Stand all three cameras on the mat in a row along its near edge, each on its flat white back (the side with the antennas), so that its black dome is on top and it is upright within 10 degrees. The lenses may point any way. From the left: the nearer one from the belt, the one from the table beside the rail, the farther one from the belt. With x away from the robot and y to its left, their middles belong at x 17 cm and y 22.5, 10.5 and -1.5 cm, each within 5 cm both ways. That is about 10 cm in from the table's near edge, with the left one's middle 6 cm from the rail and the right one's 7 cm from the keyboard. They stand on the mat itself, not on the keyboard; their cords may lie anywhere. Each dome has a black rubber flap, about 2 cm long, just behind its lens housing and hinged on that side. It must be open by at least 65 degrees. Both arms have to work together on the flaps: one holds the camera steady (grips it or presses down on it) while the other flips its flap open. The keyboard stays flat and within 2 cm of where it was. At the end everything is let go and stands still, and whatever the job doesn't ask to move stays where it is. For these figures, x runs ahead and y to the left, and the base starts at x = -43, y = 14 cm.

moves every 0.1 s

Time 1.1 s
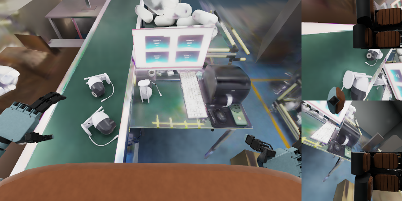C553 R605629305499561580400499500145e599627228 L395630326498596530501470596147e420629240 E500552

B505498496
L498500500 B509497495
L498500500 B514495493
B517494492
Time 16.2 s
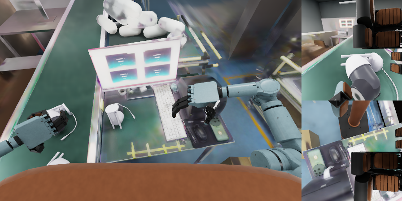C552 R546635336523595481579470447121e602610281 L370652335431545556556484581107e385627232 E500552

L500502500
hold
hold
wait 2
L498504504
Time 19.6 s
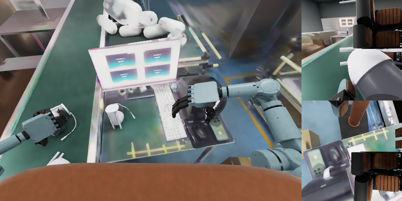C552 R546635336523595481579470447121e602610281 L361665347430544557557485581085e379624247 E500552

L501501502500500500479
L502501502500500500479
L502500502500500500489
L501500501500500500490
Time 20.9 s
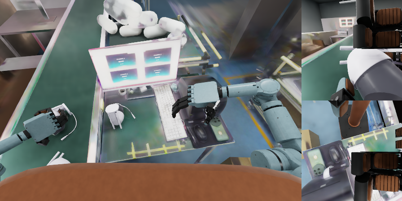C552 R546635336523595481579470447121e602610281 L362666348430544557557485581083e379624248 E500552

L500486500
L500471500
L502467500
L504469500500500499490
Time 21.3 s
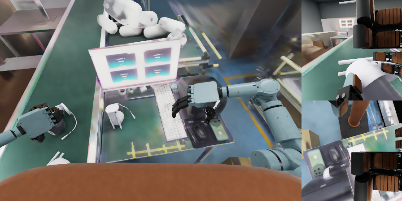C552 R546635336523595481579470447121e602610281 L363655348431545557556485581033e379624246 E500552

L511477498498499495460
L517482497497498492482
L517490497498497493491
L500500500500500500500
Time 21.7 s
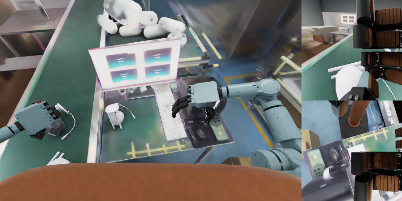C552 R546635336523595481579470447121e602610281 L368649347433552553553483583000e381625244 E500552

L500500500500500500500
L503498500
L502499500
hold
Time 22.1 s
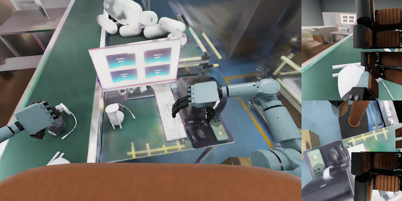C552 R546635336523595481579470447121e602610281 L368648347434553553552483583000e381625244 E500552

hold
L500501498501500501536
L500501496501499502536
L500502495501499502540
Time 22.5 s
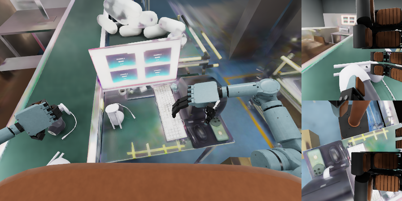C552 R546635336523595481579470447121e602610281 L368649346432551553552483584039e382626242 E500552

L499502496502499502538
L499503496501499502540
L500504495501499502538
L499504495501499502523
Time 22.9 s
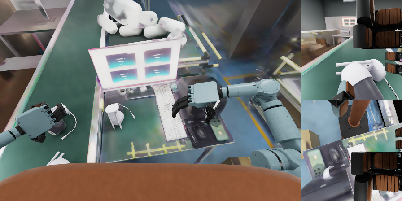C552 R546635336523595481579470447121e602610281 L368650344430548553551483584095e384626240 E500552

L499504496501500501514
L500503497501500500508
L500503497
L500503498500500501500
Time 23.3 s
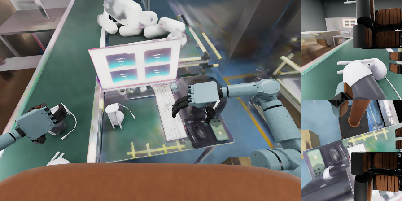C552 R546635336523595481579470447121e602610281 L367651343429546553551482584105e385627239 E500552

L499503498
L499502498
L500502498
L500502498500499501500
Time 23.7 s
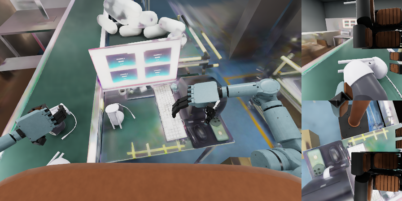C552 R546635336523595481579470447121e602610281 L367652342429546553552482584105e385627238 E500552

L500502498
L500502498
L499502498
L499502498
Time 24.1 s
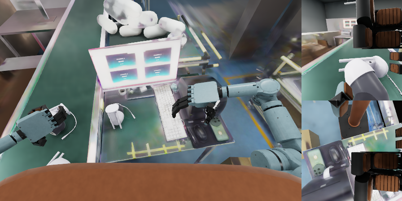C552 R546635336523595481579470447121e602610281 L367653341428545553551483584105e386627237 E500552

L500502499501500500500
L500502499
L500503498
L500502498500500501500
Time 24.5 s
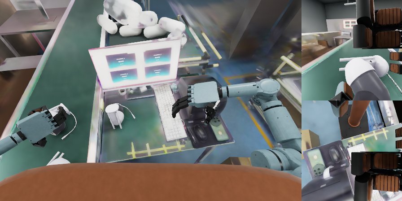C552 R546635336523595481579470447121e602610281 L367654341428545553551482584105e386627237 E500552

L500502499
hold
hold
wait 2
L498505501500499500500
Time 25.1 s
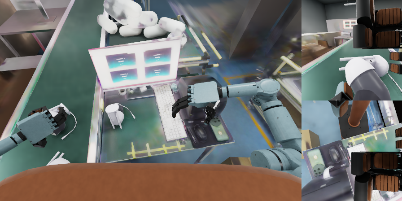C552 R546635336523595481579470447121e602610281 L367654341428544553551482584105e387627237 E500552

L496511502499498501500
L496513503
L498510503
L497509503500499500500
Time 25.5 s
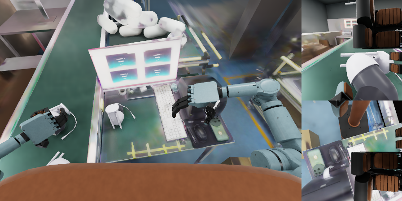C552 R546635336523595481579470447121e602610281 L365659342426544551549483585105e387627238 E500552

L496509503
L496509503499499500500
L496507503
L497505502
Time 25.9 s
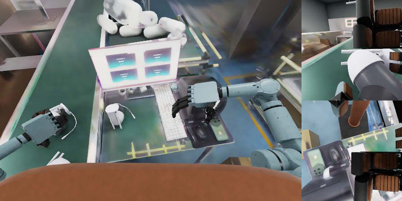C552 R546635336523595481579470447121e602610281 L364662343426544550548484586105e386627240 E500552

L497505502
L496505503
L496504503
L497504502
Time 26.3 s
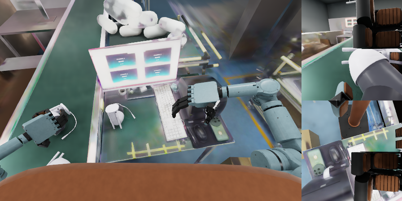C552 R546635336523595481579470447121e602610281 L362664344425544550548484586105e385627241 E500552

L497504502
L497503502
L498502501
L498502501
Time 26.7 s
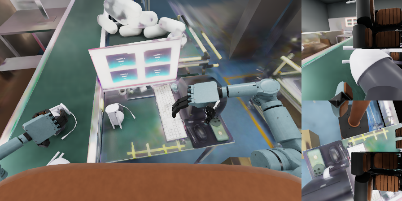C552 R546635336523595481579470447121e602610281 L361665344425544550548484586105e385626243 E500552

L498502502
L498501502
L498501501
L497501501
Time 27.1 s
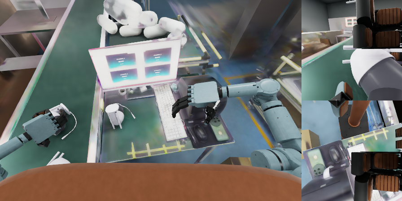C552 R546635336523595481579470447121e602610281 L360666345425544550548484586105e384626244 E500552

L498501501
L500501502500499500480
L501501502500499500480
L501500502
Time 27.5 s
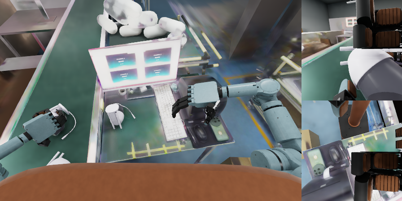C552 R546635336523595481579470447121e602610281 L360666346425544549548484586085e384626244 E500552

L501500502
L501501502500500500478
L501501502500500500478
L502501502500500500489
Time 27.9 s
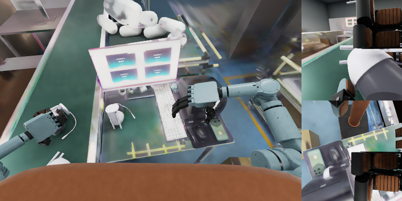C552 R546635336523595481579470447121e602610281 L361666347425544550548484586083e384626245 E500552

L501501502500500500490
L501500501500500500460
L500500500500500500460
L500501500500500500460
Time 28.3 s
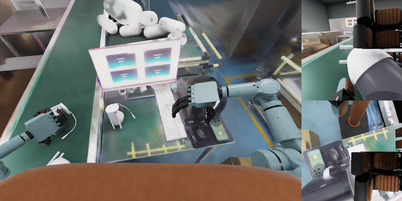C552 R546635336523595481579470447121e602610281 L361666347425543550548484586082e385626245 E500552

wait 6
L500494500
L500489500
L500487500
L499487500
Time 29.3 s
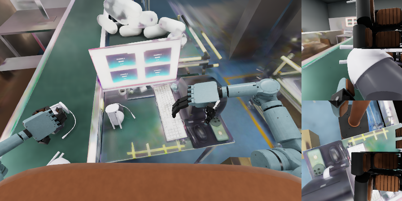C552 R546635336523595481579470447121e602610281 L361663347425545549548484587082e384626244 E500552

L499492500
L500498500
hold
hold
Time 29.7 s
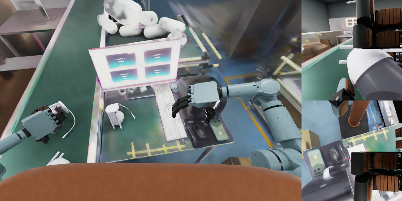C552 R546635336523595481579470447121e602610281 L361661347425544549548484587082e384626244 E500552

L499486500
L500472500
L505471499499500498490
L510476499499499496490
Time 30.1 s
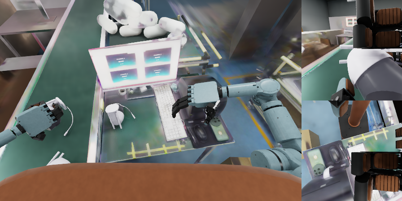C552 R546635336523595481579470447121e602610281 L363652347426548548547484587082e384626242 E500552

L512486498499498495490
L513495498498498494490
L514497498498499494490
L514497498498499494490
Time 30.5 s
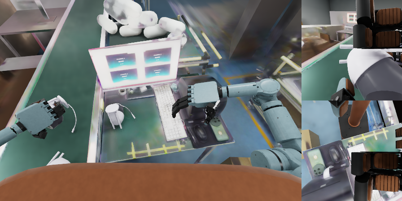C552 R546635336523595481579470447121e602610281 L368649346430556545543483589082e387627241 E500552

L511498498498498495490
L511499498499498495490
L513499497499499494490
L514499497498498493490
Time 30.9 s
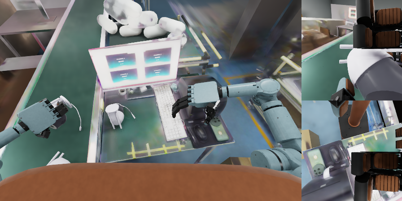C552 R546635336523595481579470447121e602610281 L374648345434563541539482590082e390628240 E500552

L514499498498498494490
L514499498498499494490
L510499498499499495490
L510499499499498496490
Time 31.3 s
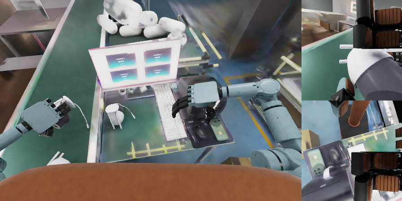C552 R546635336523595481579470447121e602610281 L379648344439569538535481592082e394628240 E500552

L513500498498498494490
L513499498498499494490
L513499497498498494490
L514499497498498494490
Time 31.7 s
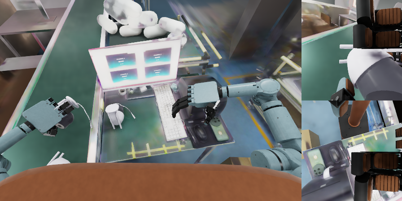C552 R546635336523595481579470447121e602610281 L385647343445576534531481593082e398628239 E500552

L510500498498499495490
L510499499499499495490
L513499498499498494490
L514499498498498494490
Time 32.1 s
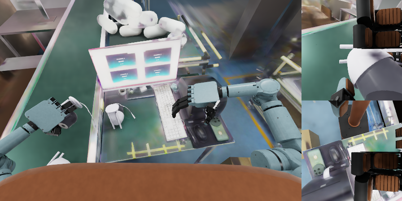C552 R546635336523595481579470447121e602610281 L389647342450581531528481594082e402628238 E500552

L513499498498499494490
L514499497498499494490
L510500498498498496490
L510500499499498496490
